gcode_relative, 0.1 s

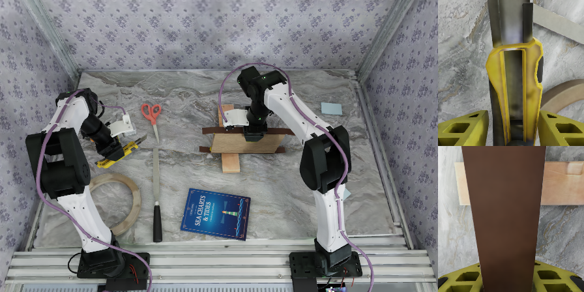R 378 -96 126, 0 13 -99, 100 6 0, 22. L 339 325 80, -9 -32 -94, -87 -43 23, 36. Camera -144 3 971, 49 0 -87, 0 -100 0

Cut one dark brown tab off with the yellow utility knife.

T1 G91 G1 X0.0 Y0.0 Z0.0 A0.0 B0.0 C0.0 S0.0
T2 G91 G1 X-2.1 Y-9.3 Z2.4 A-2.5 B2.2 C2.2 S0.0
